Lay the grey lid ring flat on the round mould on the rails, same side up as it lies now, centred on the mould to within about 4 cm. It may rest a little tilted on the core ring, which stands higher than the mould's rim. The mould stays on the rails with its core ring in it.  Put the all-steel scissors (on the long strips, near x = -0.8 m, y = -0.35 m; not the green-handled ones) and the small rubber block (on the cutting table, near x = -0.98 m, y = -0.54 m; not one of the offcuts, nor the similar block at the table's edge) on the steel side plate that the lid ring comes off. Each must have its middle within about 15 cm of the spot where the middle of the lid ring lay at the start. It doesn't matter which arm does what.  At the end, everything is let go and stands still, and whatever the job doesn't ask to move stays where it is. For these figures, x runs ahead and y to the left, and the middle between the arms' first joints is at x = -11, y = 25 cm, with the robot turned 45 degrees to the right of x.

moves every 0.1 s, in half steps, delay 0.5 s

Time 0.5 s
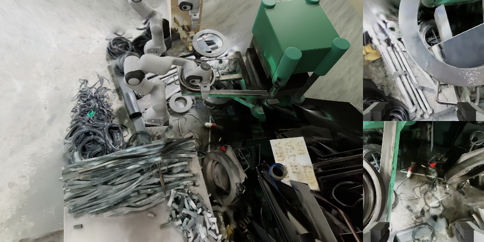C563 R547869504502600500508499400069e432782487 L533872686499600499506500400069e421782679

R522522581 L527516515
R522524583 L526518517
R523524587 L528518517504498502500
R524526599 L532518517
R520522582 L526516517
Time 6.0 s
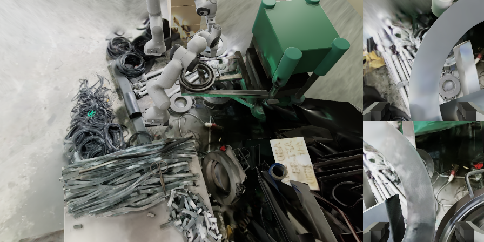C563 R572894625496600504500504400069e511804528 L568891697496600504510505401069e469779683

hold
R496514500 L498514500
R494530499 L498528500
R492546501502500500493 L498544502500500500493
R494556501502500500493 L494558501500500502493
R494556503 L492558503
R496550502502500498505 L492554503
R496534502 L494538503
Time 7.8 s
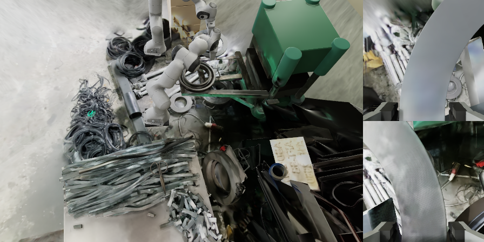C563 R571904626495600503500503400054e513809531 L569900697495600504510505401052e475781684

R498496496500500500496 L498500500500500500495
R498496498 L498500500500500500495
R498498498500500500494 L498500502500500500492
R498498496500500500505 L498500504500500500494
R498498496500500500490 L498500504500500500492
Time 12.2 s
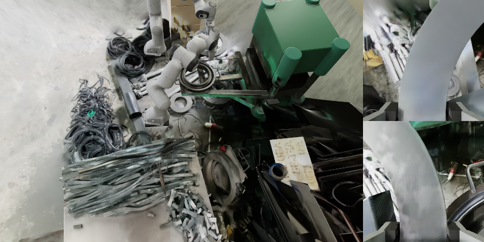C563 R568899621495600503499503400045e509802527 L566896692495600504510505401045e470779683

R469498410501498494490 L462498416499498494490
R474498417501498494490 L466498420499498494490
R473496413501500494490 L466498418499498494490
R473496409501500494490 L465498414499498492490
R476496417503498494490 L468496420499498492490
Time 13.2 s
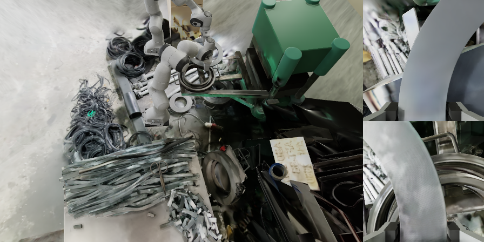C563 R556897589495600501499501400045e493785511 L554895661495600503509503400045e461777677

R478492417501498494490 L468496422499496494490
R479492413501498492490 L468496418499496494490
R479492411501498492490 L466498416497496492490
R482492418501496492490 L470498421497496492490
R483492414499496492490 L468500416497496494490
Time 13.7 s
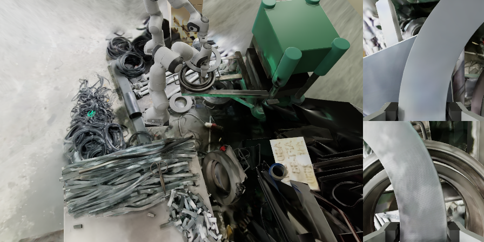C563 R550898574496600501499501400045e482780505 L548896645496600502509503400045e459777675

R481492410499496492490 L469500414497496494490
R488494422499496492490 L476502425496496496490
R491500427499498492490 L479510431496496496490
R495508433499498492490 L484516438
R502520444501498492490 L491528449
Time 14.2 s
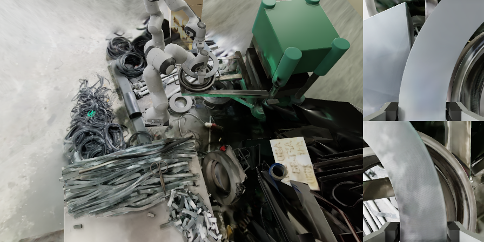C563 R544898559496600501498501400045e471778500 L542897630497600502509502400045e458777673

R507532454501498494490 L496538457
R515542467501498494490 L503546472
R520546478503496494490 L508550483
R526542487503496494490 L511544491
R529534493503496494490 L512536497
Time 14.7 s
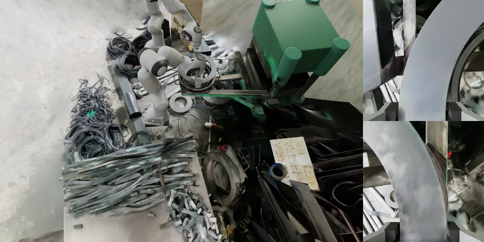C563 R538899547497600500499499400045e461777496 L536898618499600501509501400045e458777671

R531524495501494494490 L512528499498494500490
R533516495501494494490 L514520499498494498490
R532512497501494494490 L514516501498494498490
R532510497501496494490 L514514501498494498490
R532510499501496494490 L514512503498494498490
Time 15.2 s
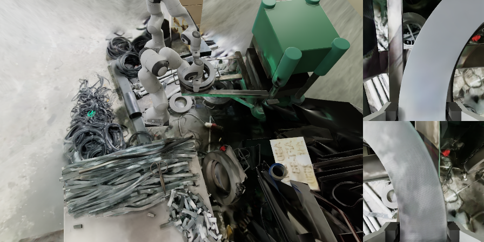C563 R535906543497600499498499400045e463777496 L535905614499600501508501400045e464779669

R530510499501496494490 L512512503498494498490
R530512499501496494490 L512514503498494498490
R528512499501496494490 L510514503498494498490
R528512499501496494526 L510514503500494500526
R528510499501496494526 L510512503500494500526
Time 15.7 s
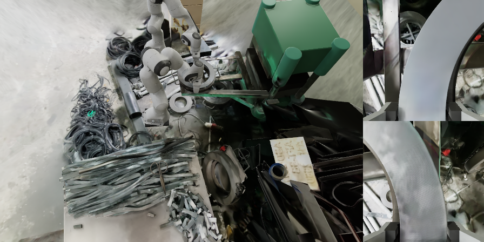C563 R535908542497600499498499400045e465777497 L535908613499600501508501400045e467779668

R524512500500496496520 L506514503500494500519
R513520509500494498500 L486528497
R504526517502492500500 L473542489501500508500
R500528516502494502500 L471544487501500508500
R497528514499496506500 L475540487499500508500
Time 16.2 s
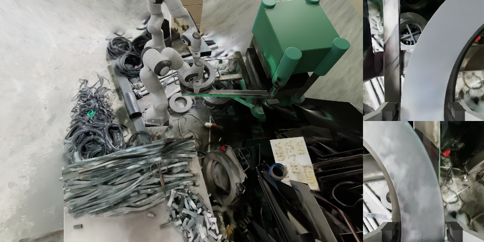C563 R537908541499600500498500400060e466777497 L537907614501600500509500400061e467779668

R495522512499498506500 L485528488
R497502512 L497504492
R499482510 L503480494
R497454506 L507450495
R494430501 L507426495
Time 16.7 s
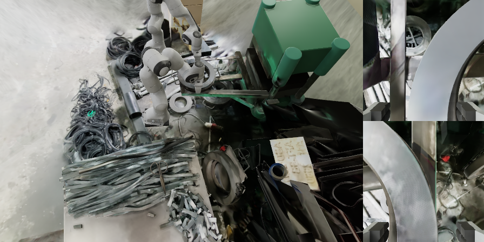C563 R540907541502600500499500400071e466777497 L537907615501600501510501401069e467779669

R491398493 L502392502
R489372485 L497364510
R487370450502504500492 L490356543
R484380420502508500492 L481358572
R478414401504510500489 L476390596498506498500
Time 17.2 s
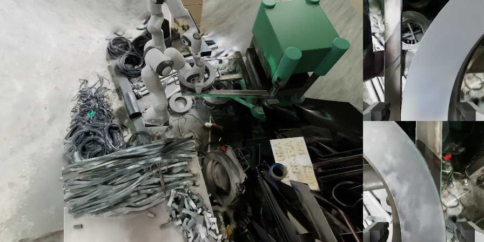C563 R540908542500600500500500400071e468777497 L536908614499600501511501401069e467779668

R475446395504512500491 L469422607496506500500
R473472393502512500500 L463450609496506500500
R473486393502512500507 L461466607496506502500
R473490393500512500500 L463470607494506499500
R475490393500512500500 L463470605494506499500
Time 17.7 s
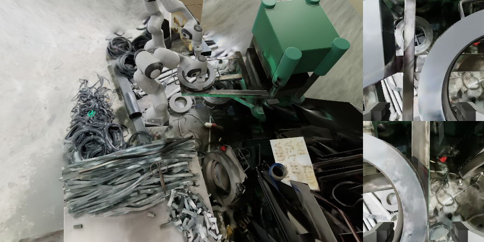C563 R542890537500600499499499400057e453777492 L537889618500600502512502401069e452777672

R475488395500510500500 L465468605494506499500
R474488397500510500500 L463468605494506499500
R474488397500510500500 L465468605494506499500
R474488399500510500500 L465468605496508498500
R474490399500510500500 L465470605496508498500
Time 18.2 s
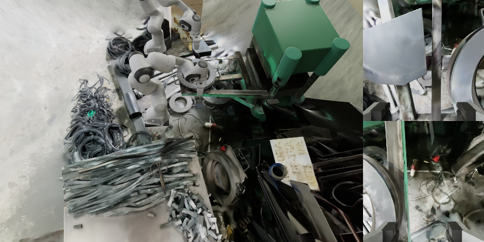C563 R542886520500600500491500400049e442779488 L534882637500600503512503401069e436778678

R474490401502510500500 L465470605496508498500
R474490403502510500500 L465470605496508498500
R474490405502510502500 L465470605498508498500
R473490407502510502500 L465472603498508496500
R473492409502510502500 L464472601496508496500
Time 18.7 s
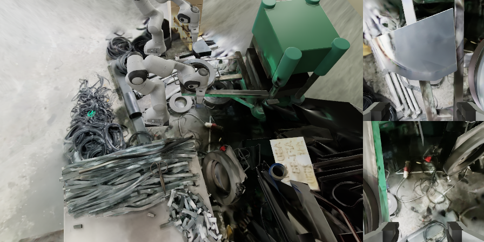C563 R543885502500600499485500401049e436781487 L531879655499600501512502401069e425780682

R475490409502510500500 L464474599496510498500
R477490409502510500500 L464474599496510498500
R481488410502510500500 L464476597496508498500
R485486410500510500500 L466476597496508498500
R487486410500510502500 L466476595496508498500
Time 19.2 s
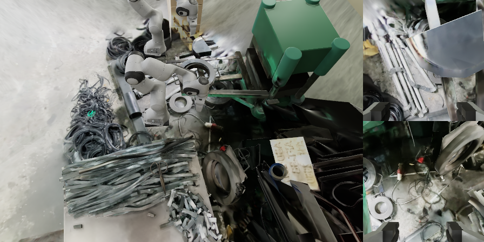C563 R542884484500600500478500402049e434782489 L527875674499600502511502401069e415784683

R489490410502510502500 L466476595496510498500
R491492411502510502500 L466474593496510498500
R493494415502508502500 L469472587496508498500
R495496435502506502500 L475474566496508498500
R496496445502506502500 L480474556496508500500
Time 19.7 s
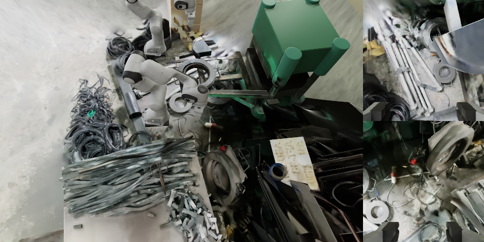C563 R540883466501600499471500404049e434782490 L524872692499600502511502401069e409787682

R497496453 L483476549496508500500
R497496455 L483478545496508500500
R494496459502504502500 L486478541496508500500
R494496465 L486480535496508500500
R495496471 L487482531496508500500
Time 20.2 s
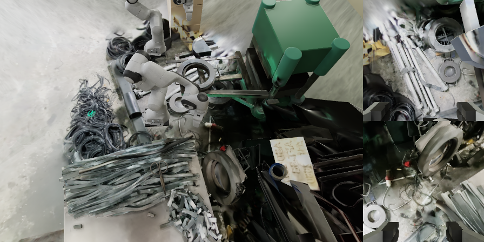C563 R540882451501600499466500406049e438780490 L520870708500600502510502401069e407789679

R494496477 L487484529498508502500
R494496479502502500500 L487486527498508502500
R492496479 L489486527496508502500
R492496479 L489486525496508502500
R491494485 L492486521496506502500
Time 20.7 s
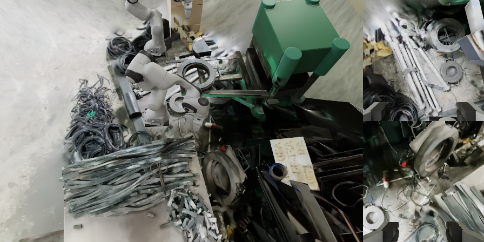C563 R540882444500600500464500407049e442779489 L518868715501600502509502400069e406789679

R493494489 L492488515496506502500
R493496493 L493488511496506502500
R492496495 L493490509498508502500
R492496497 L493490509498508502500
R492496497 L493490509496508502500
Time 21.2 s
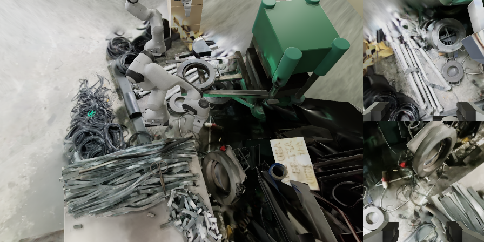C563 R540882441500600500463500407049e444779488 L517868718501600502509502400069e407789679

R492496497 L493490507496506502500
R494496499 L495492506
R496494502 L498496500
R498494504
R498494504 L501502494
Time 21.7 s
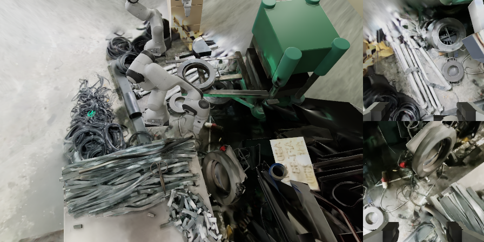C563 R540882440499600500463500407049e444779488 L517867719500600502508502400069e407789679

R498496504 L503502494
R497498506 L503502494
R495498506 L503502494
R498500504 L502502496
R498500504
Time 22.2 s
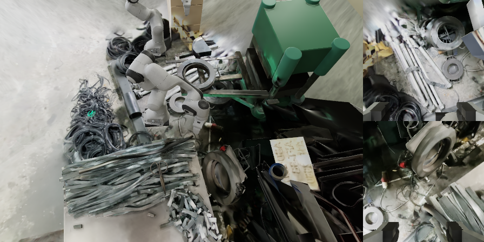C563 R540882439500600500463500407049e444779488 L516866721499600501505501400069e407789679

hold
hold
hold
hold
hold
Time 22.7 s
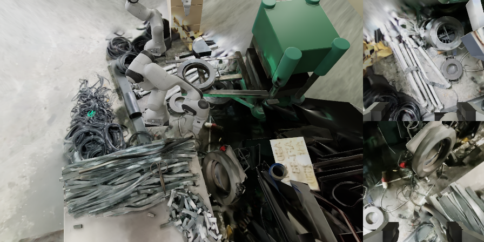C563 R539881439500600500463500407049e443779488 L516866720500600500506500400069e407789679

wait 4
R499504490500506500500e508498499
R497510453502516500500e533492495
R488520398504532502500e568486485
R471536330506548503500e610484465
R447556267505562507500e651484437
R461552309503548506500e635488437
R434572282503552510500e652500409
R396590262501560514500e655516379
R415574308501548512500e625518396
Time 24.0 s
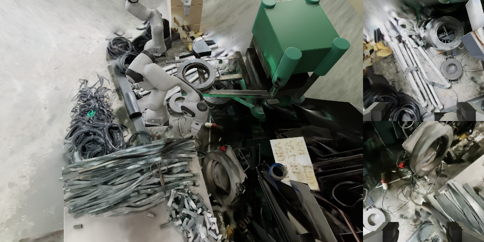C563 R536882434500600502455502411049e445778488 L516866720499600500506500400069e407788679

R369590290499552514500e622536372
R331602288498556516500e610554352
R366582334497542514500e585548380
R336590336496542518500e574562367
R330590356496540518500e558570367
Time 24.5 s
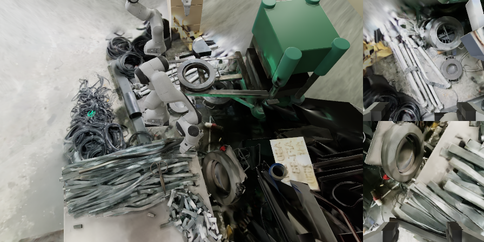C563 R520890398499600506426503433049e463777479 L516866720500600500505500400069e407788679

R330586370496538518500e545572374
R362574399496528516500e535564395
R421552430497516512500e528548426
R472534455497506508500
R503518468
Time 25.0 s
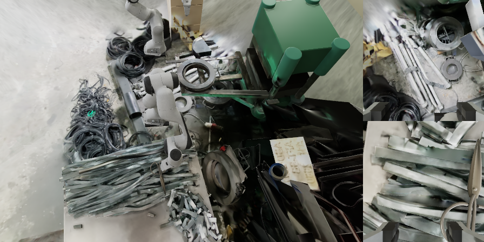C563 R490904369494600507408497460049e476783460 L517866720500600500505500400069e407788679

R509512475
R506510477
R506512479
R506512483
R503512488
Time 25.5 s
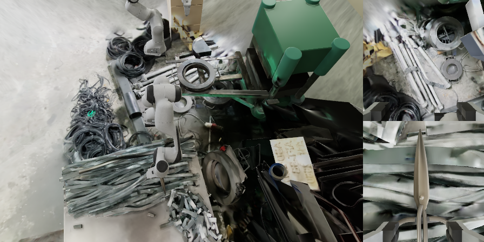C563 R469913357489599508404491474049e479790447 L517866720500600500505500400069e407788679

R501508492
R498504496
hold
R498496502
R500496502
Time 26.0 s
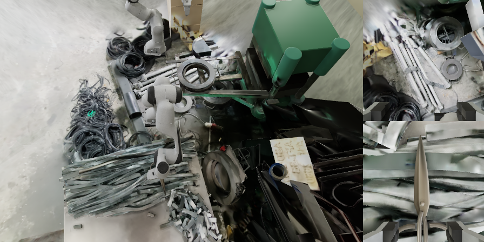C563 R470913354488599507404490474049e480791445 L517866720500600500505500400069e407788679

R500496504
R500496504
R500496504
R500496504
R500496504
R500496504
R500512498500498500500
R501526490
R499544486500496500500
R500562484500494502500
R497570486502492502500
R493572487502492502500
R491564487502494500500
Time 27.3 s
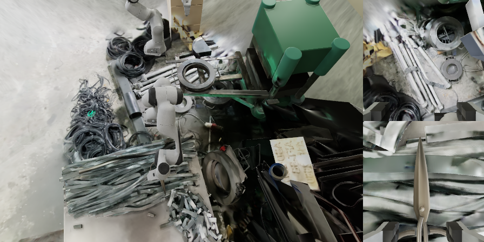C563 R470914353487599507404489474049e482793444 L517866720500600500505500400069e407788679

R491554487502494500500
R493538487502494500500
R497526488500494498500
R499516488500494498493
R499514488500494498493
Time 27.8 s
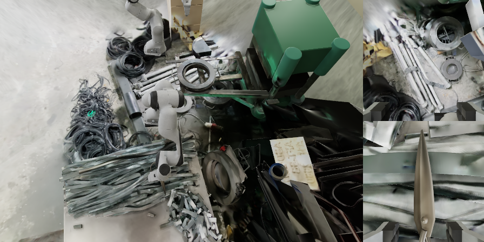C563 R470922353487599506404488474049e484796440 L517866720500600500505500400069e407788679

R499512490502494498486
R499512490502494498486
R499512492502496498486
R498512496502496500486
R498512500502498500493
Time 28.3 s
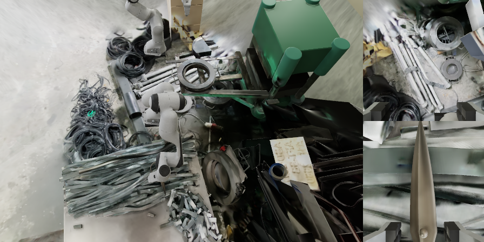C563 R469927353486599506404488474041e485799437 L517866720500600500505500400069e407788679

R498510502502498500493
R498490502502500500493
R498470504
R503434508
R511400513
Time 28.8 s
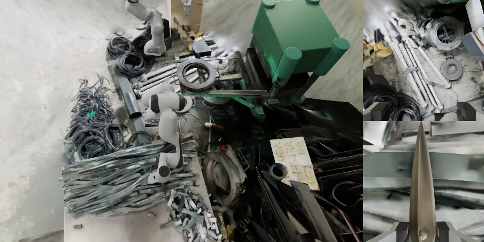C563 R470927351487599505405489472027e484799437 L517866720500600500505500400069e407788679

R528370525
R548350541
R565350557
R571360574
R549400567
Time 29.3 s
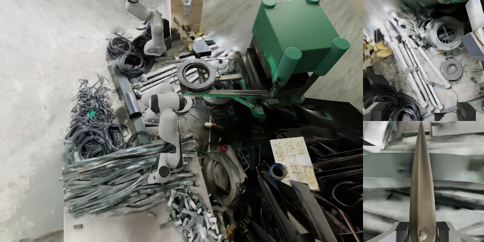C563 R470926351487599506405489471027e484798438 L517866720500600500505500400069e407788679

R524434557
R501462544
R490476535
R491478529
R495476526
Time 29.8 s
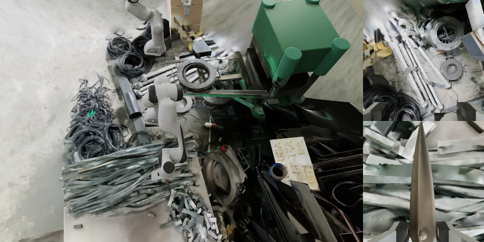C563 R479906353487599506405489470027e481790448 L517866720500600500506500400069e407788679

R502476522
R504478517
R503484510
R502492504
hold
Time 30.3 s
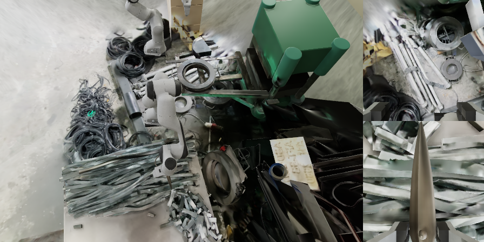C563 R480902357487599506405489471027e479786453 L517866720500600500506500400069e407788679

R498504496
R499506494
R499504494
R499504494
R499504494
